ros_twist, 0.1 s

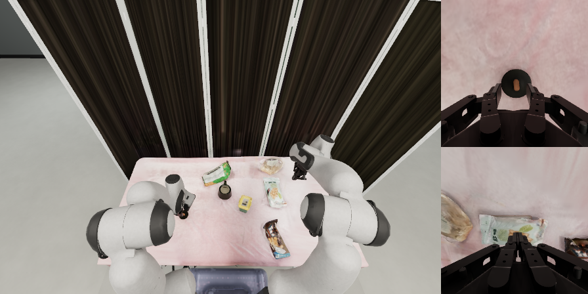R 572 -404 201, 0 19 -98, -100 -6 -1, 1. L 433 264 59, -3 -1 -100, -94 35 2, 40. Camera -67 40 1153, 68 0 -73, 0 -100 0

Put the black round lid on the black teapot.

right_twist: {linear: {x: 0.000, y: 0.000, z: 0.000}, angular: {x: 0.00, y: 0.00, z: 0.00}}
right_gripper: {position: 0.000}
left_twist: {linear: {x: 0.002, y: 0.004, z: 0.003}, angular: {x: 0.00, y: 0.00, z: 0.00}}
left_gripper: {position: 0.040}
